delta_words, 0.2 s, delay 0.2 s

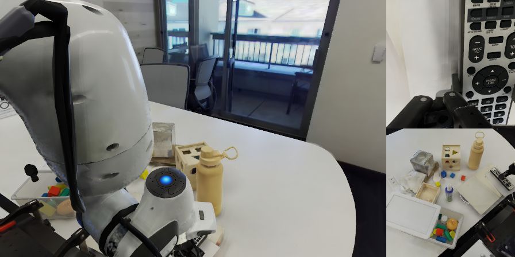R -33 580 427, 4 95 31, -77 -16 62, 49. Camera 648, 0 44 90, 100 1 0

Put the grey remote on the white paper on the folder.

R left 1 up 1 away 1 tipaway 0 close 41
